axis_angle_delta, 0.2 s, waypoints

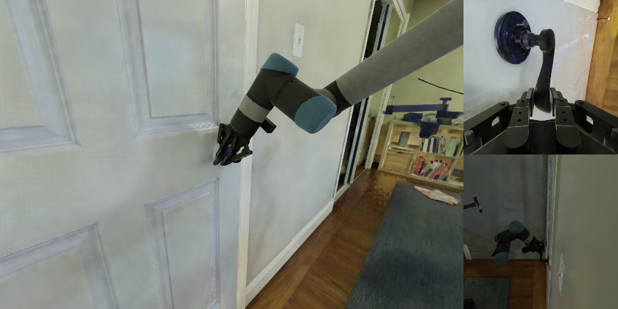R 776 131 150, 51 14 -85, -86 10 -51, 21. Camera 403 522 335, 62 -72 -31, -75 -66 1

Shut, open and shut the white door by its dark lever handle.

position: 0.7 0.1 0.0; rotation: 0.55 0.39 0.74 0.7; gripper: 0.0
